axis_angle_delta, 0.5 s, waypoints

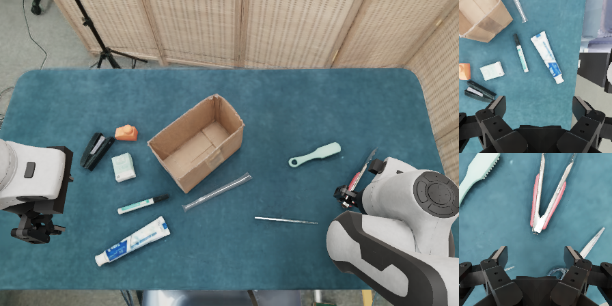R 376 -372 107, 15 -5 -99, -46 -89 -3, 74. L 336 254 318, 0 -1 -100, -100 -4 0, 85. Camera 220 -52 854, 37 0 -93, 0 -100 0

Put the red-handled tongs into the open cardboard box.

right position: 6.1 -4.8 -5.0; rotation: -0.10 0.03 -0.99 15.8; gripper: 7.4
